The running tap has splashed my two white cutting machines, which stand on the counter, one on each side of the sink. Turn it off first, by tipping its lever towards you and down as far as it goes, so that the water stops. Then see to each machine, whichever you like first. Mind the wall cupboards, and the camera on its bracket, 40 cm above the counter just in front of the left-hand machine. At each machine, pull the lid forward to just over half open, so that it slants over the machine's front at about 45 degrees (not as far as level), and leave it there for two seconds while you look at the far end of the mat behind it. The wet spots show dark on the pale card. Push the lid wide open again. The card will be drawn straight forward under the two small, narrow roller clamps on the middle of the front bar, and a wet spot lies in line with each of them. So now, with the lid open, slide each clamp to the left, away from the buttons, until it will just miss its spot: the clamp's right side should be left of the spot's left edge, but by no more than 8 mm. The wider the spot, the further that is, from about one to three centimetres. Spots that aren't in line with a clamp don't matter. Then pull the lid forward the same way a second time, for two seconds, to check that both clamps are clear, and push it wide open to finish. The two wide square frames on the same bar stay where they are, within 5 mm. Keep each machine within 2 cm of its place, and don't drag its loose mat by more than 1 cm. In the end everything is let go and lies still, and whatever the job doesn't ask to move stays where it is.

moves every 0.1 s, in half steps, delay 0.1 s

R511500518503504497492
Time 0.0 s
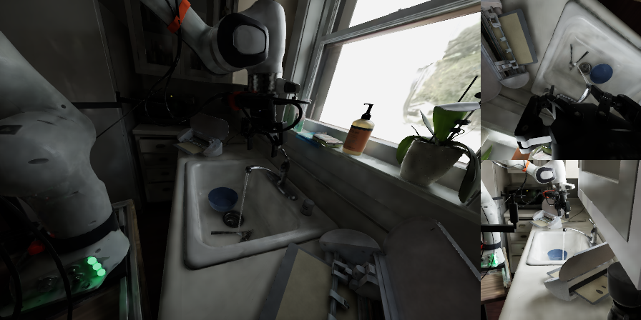C525 R523551361514599500428510569088e410455311

R522502538509506492492
R541502573517514486479
R555504604522518482485
R563506625527522481472
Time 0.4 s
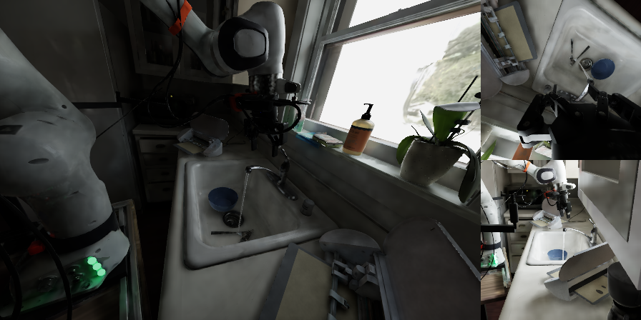C525 R528551368520598505431510572066e412455313

R571506634527524479483
R577504635529526479469
R579504636529526479478
R579502634529524479473
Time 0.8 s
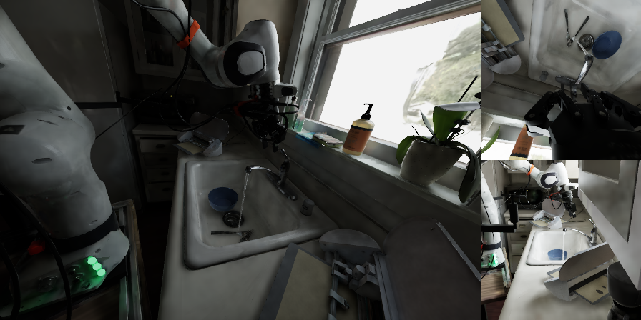C525 R537552386533593515441508581035e419455319

R578502631529524479483
R570502615524522482477
R564502600520518483485
R551500575514514487490
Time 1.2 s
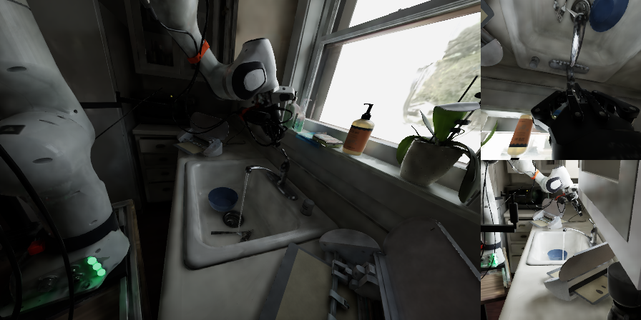C525 R546553402543587523451502587010e427456326

R542496556511510491500
R529494536508506494500
R520490523504504495500
R514490515
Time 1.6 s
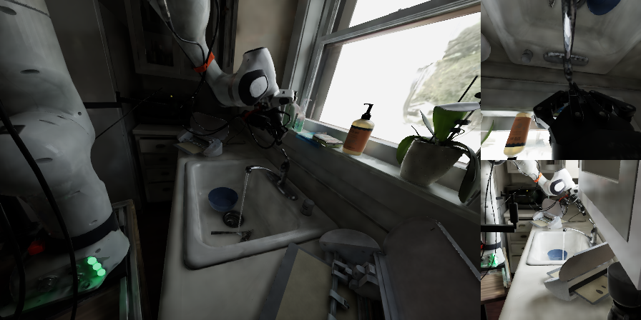C525 R550553408547585525454500589006e432457329

R509492511
R507492511
R507494511
R508494509
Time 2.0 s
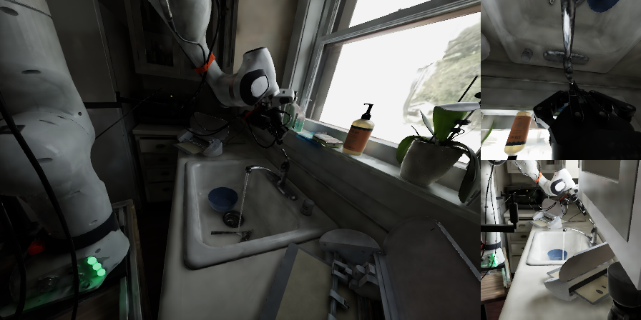C525 R550553408547585524455500589006e432457330

R507498506
R503500503
hold
hold
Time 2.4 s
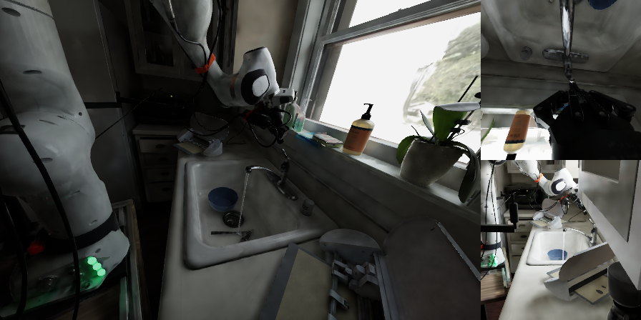C525 R551552409548584525455500589006e433458330

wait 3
R519500514
R538502528500502500494
R555512541500504500514
R567524549
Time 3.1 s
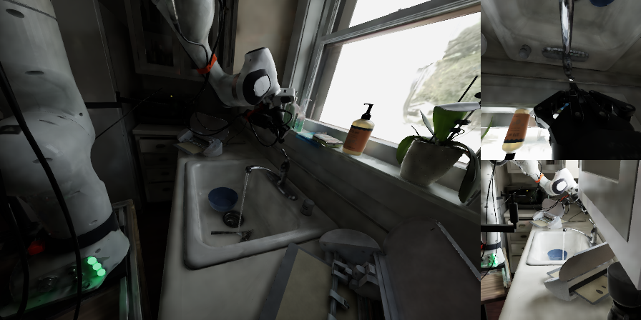C525 R553552411549584525455500589004e435458332

R562542543
R558554538499504502493
R533556522499502502486
R514552510499502502489
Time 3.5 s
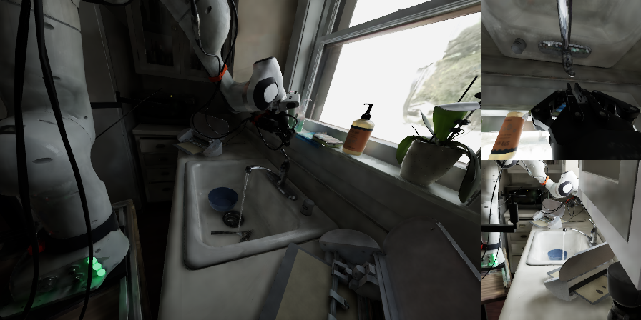C525 R561557417549584524456499590011e443462337

R489540495
R472528483
R461522476
R453522469
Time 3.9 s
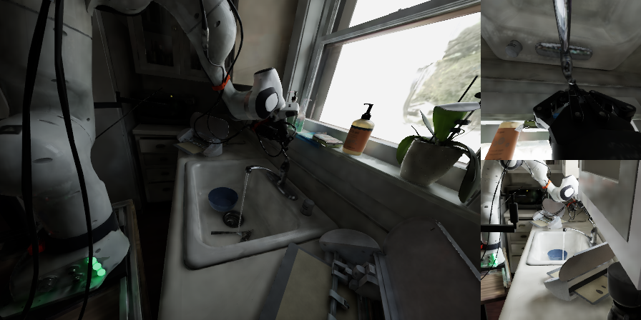C525 R561564418549584524457499590006e446464339

R447522468
R446522465
R455514470
R464508475
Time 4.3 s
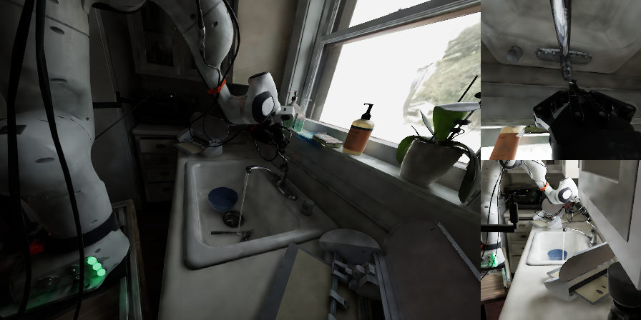C525 R557567416549584524457499590006e445463339

R473502479
R478498483
R480498484
R480498484
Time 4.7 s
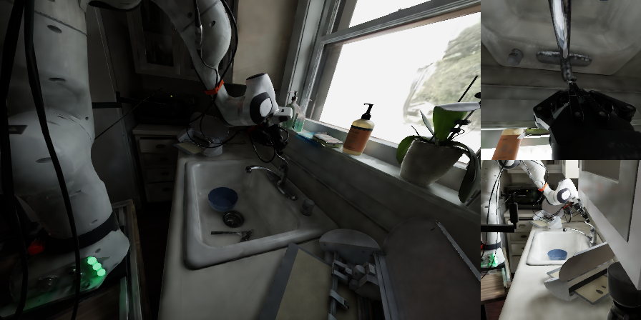C525 R556568415549584524457499590006e444462338

R482498484
R485502487
R488504490
R491508495
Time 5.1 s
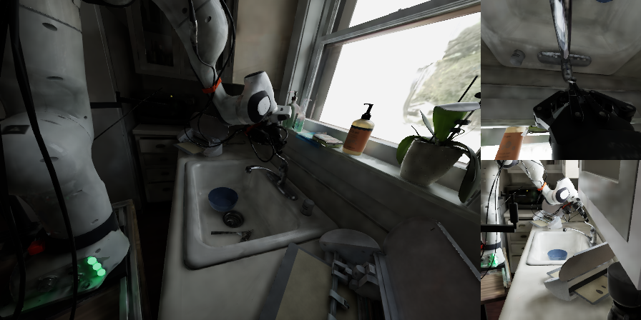C525 R554566414549584524457499590006e442462337

R495510496
R496512499
R496512501
R496512501
R496512501
R496512501
R496512501
R496512501
R496512501
R492486498
R487460496
R486436477502508501500
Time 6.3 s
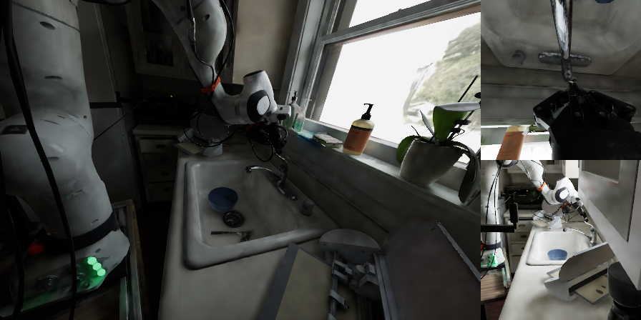C525 R553566413549584524457500590006e440461335

R487416461506518500500
R502420430517536499506
R516432405523552499506
R526448383528560498510
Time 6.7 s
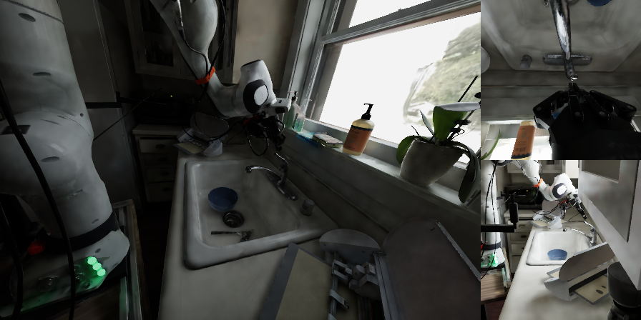C525 R551558405551584520471495595012e435458331

R532458376528566496505
R534460377528566496508
R537458382531566495500
R536456384531566493507
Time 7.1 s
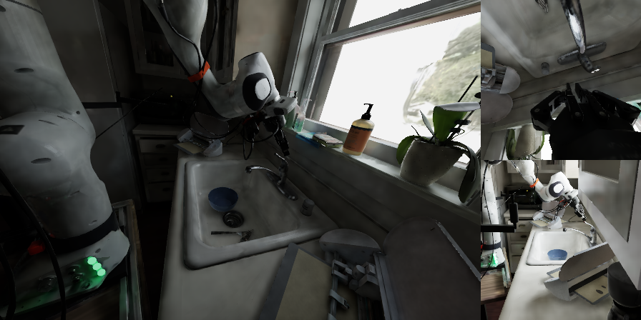C525 R554557386555582512505483598022e430456325

R538456384531566493500
R539456382531566493509
R539456382531566495500
R540456380529568494508
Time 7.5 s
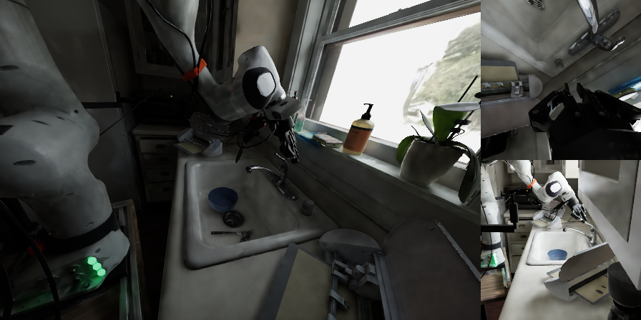C525 R557555370558581505533471590029e426456321

R538456380527568493500
R538456380527568493509
R538458378527568493500
R540458378527568493508
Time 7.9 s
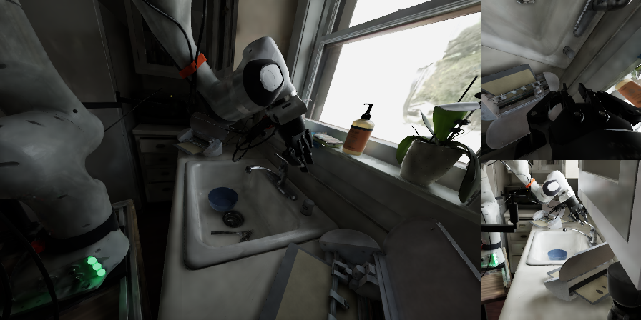C525 R560553352559581495561460568038e423455319

R541458376527568493500
R543456377526568495509
R546454378528568496500
R550454381529568494508
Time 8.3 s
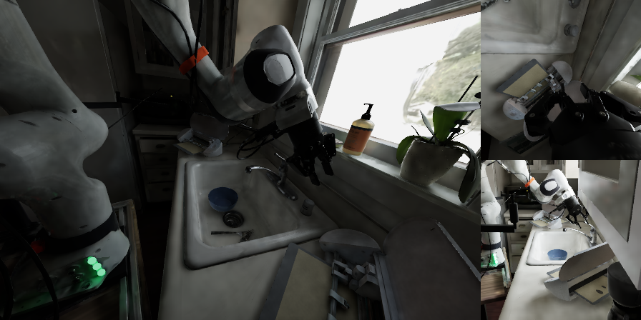C525 R562551331555582485581452533049e422455317

R551454384529568494500
R552458382529568494508
R554460382530568496500
R558464382530568496508
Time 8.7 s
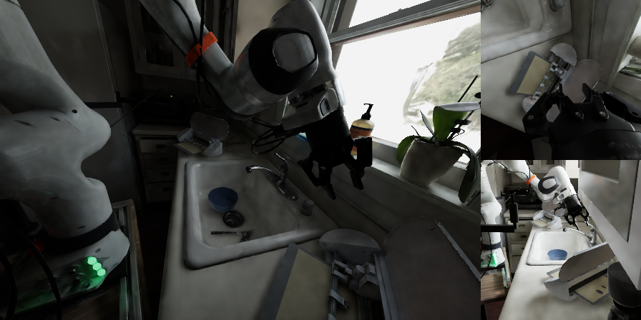C525 R564548313549584478586449497057e423455316

R560464382528568496505
R560468395526562495506
R559470407522556496500
R555472433518540497500
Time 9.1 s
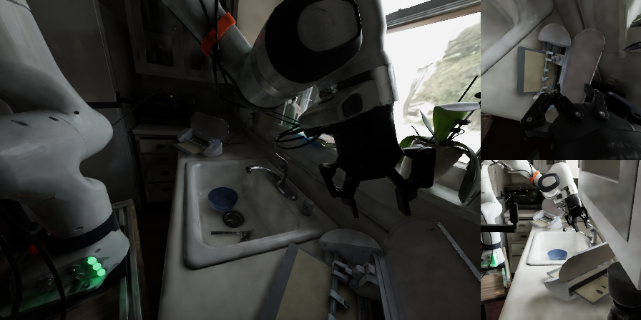C525 R566546296541588474580452464064e426456316

R552474453514528496500
R545476474509518497500
R540478485506510495500
R538478492504506495500
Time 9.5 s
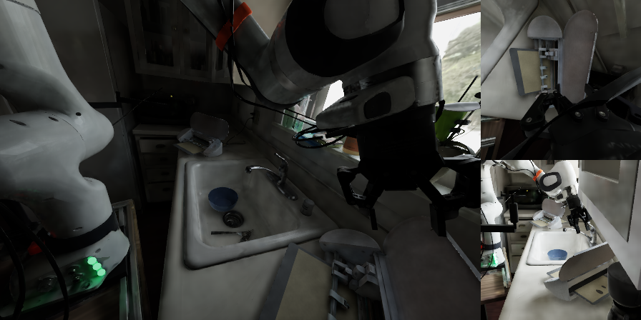C525 R568546291538589473575454453064e430456316

R535476494504504495500
R535476496
R535476496
R533478495
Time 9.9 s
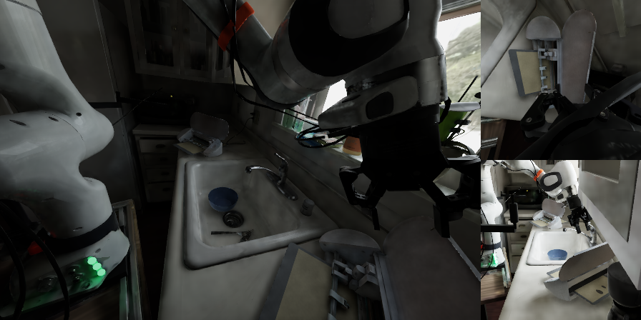C525 R569545291538589474574454451064e431456316

R524484497
R515492498
R506498500
R499500502
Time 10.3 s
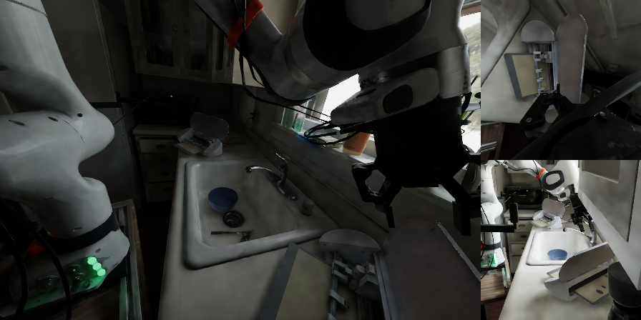C525 R573543290539588474573453450064e433457316

R496500501
R494498500
R494498500
R494498500
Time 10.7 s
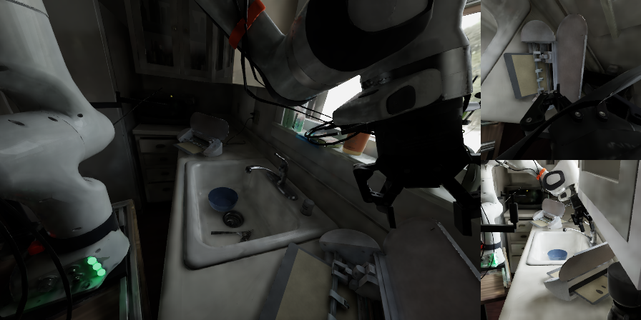C525 R573543290539588474573453451064e433457316

R494498500
R496498501
R496498501
R496498501
R516506488
R539516474
R574528455
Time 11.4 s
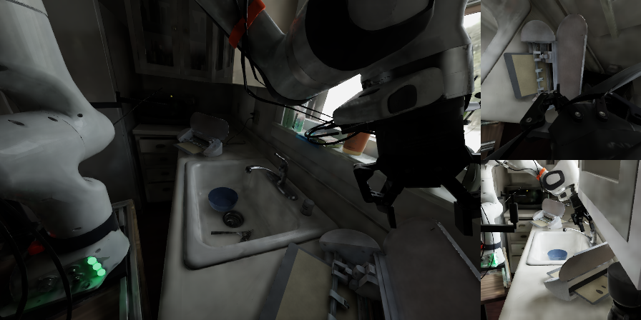C525 R573543290539589475574453451064e435457316

R608540438
R614562440
R608578446
R582596464
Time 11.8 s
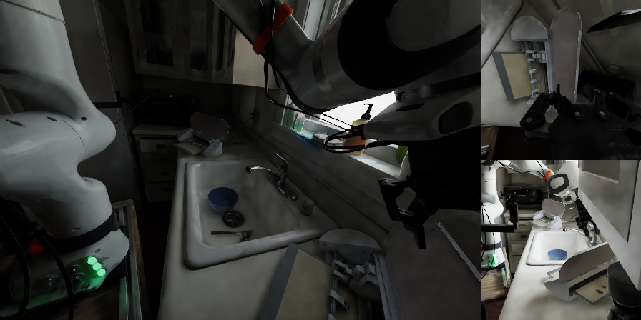C525 R583549283538589476574455450064e445461316

R559602478
R542586485
R532568491
R526538491
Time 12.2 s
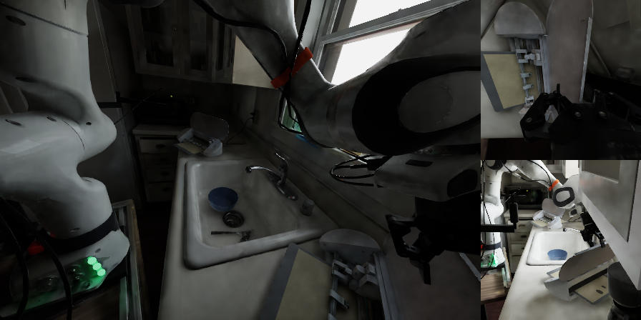C525 R588562281537589475575455451064e454465316

R521518492
R501498504502500501487
R482486518505500506487
R454480534510500515485
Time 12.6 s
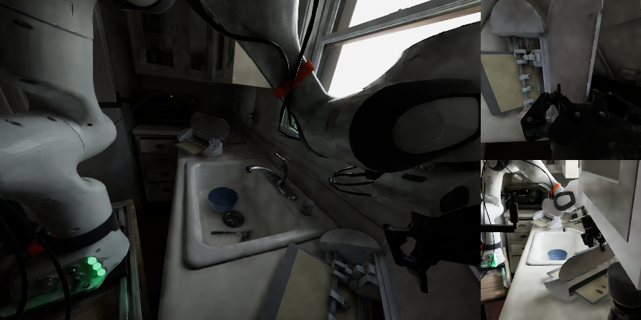C525 R588564280537589475575455451056e456466316

R426484553515500525495
R410488563519498528500
R402496569518498530500
R403508567519498528500
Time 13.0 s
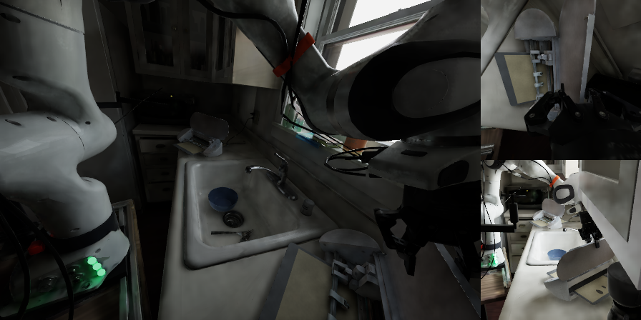C525 R580561286527594482579467448045e451463316

R405516566517498526500
R419524555515500521500
R430528546511500518500
R443528537508500515500
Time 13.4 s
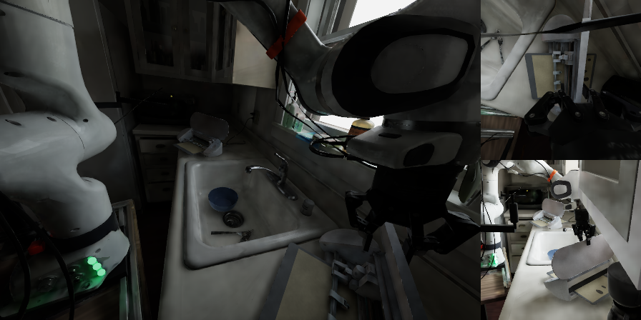C525 R569562294515598490582482446045e446461317

R451528531507500512500
R466522523504500507500
R477514514
R485510510
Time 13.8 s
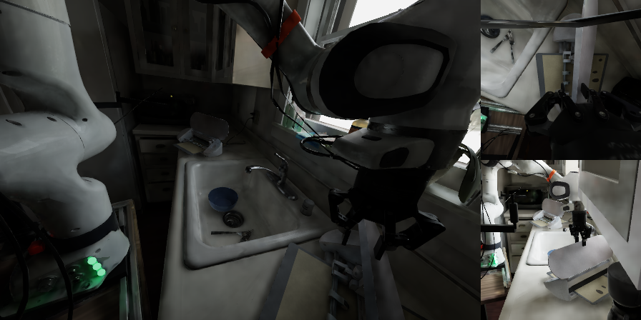C525 R563565298510599494583489445045e445460317

R488506507
R489506507
R490504505
R492504506
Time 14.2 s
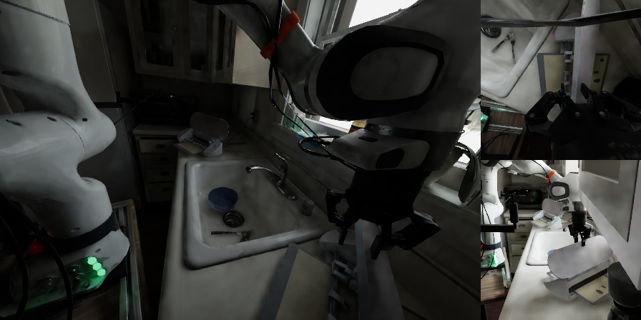C525 R562565298509599494583489446045e444460317

R495502503
hold
hold
R503500497
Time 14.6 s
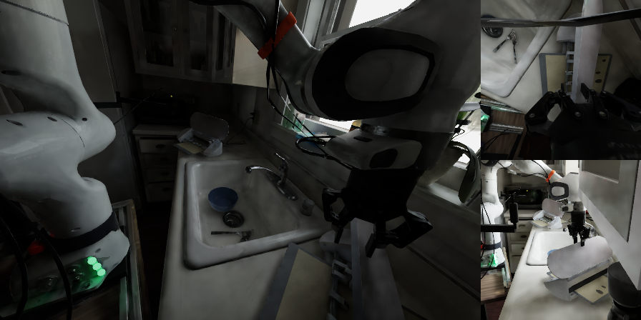C525 R561566299509599494584490446045e444460317

R503500497
R503500497
R503500497
R505500497
R504500499
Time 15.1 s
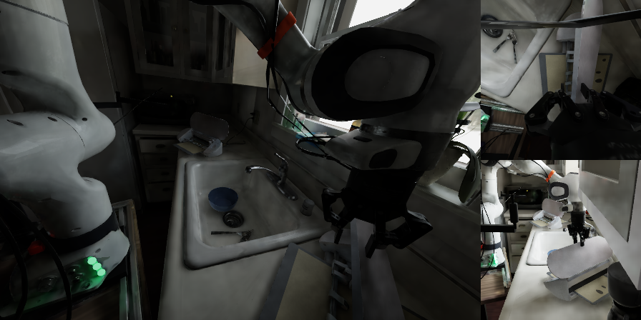C525 R561566299509599494583490445045e443460317

R504500499
R504500499
R504500499
R504500499
